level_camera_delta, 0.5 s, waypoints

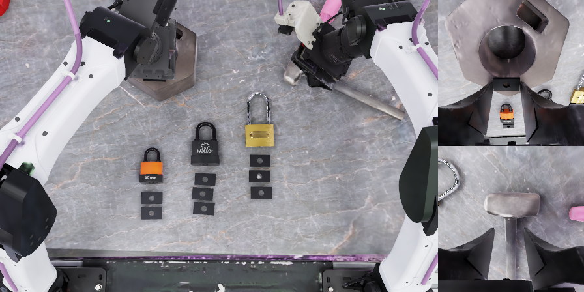R 193 811 278, -41 91 10, 44 10 89, 48. L -121 759 262, 1 95 32, 100 1 -4, 41. Camera 851, 0 99 15, 100 0 0

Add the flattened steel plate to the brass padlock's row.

R501453505502500498501 L519465475500501500492
